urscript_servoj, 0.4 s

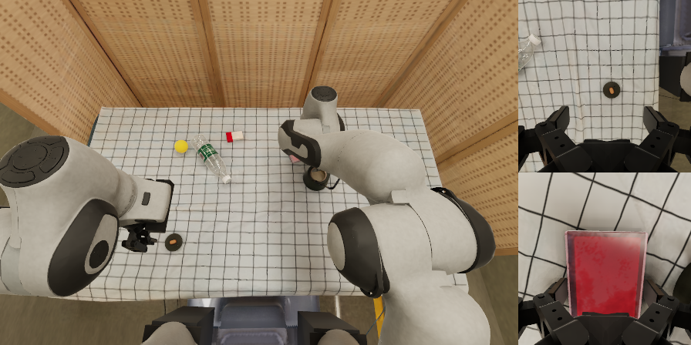R joints 8 45 0 -93 0 138 31, 679 -163 12, -1 0 -100, -93 -37 1, 85. L joints -1 -41 -1 -153 -1 112 44, 327 238 304, -1 -1 -100, -100 1 1, 85. Camera 230 -1 862, 38 1 -93, 4 -100 0
servoj([0.1311, 0.7858, -0.0026, -1.6283, 0.0024, 2.4095, 0.5363]) # right
rq_move(0) # right
servoj([-0.0137, -0.7151, -0.0114, -2.6757, -0.0150, 1.9517, 0.7732]) # left
rq_move(0) # left

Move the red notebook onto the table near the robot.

servoj([0.1316, 0.7884, -0.0034, -1.6240, 0.0032, 2.4082, 0.5440]) # right
rq_move(51) # right
